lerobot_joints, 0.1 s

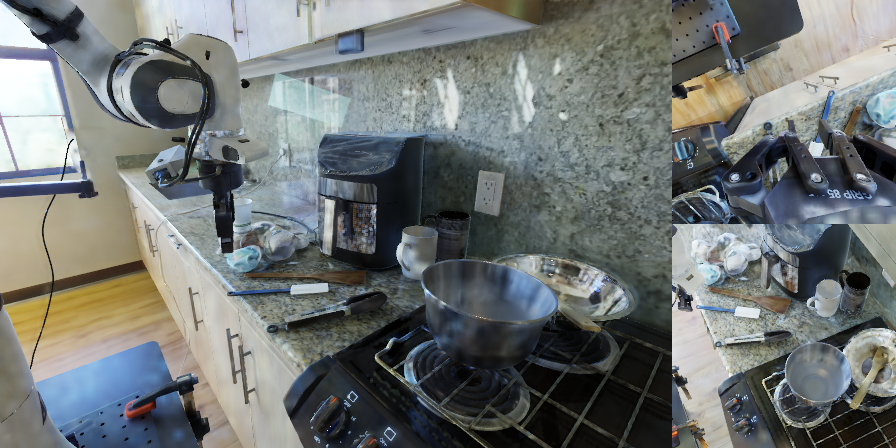R joints 6 -23 21 -158 18 138 33, 338 181 180, 0 10 -99, 38 92 10, 36. Camera 134 -414 420, 59 74 -33, 78 -62 -1
{"j1.pos": 5.9, "j2.pos": -23.2, "j3.pos": 21.1, "j4.pos": -158.3, "j5.pos": 18.4, "j6.pos": 138.3, "j7.pos": 33.5, "grip.pos": 40}

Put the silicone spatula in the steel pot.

{"j1.pos": 3.0, "j2.pos": -13.8, "j3.pos": 26.3, "j4.pos": -154.4, "j5.pos": 13.2, "j6.pos": 144.1, "j7.pos": 43.1, "grip.pos": 40}
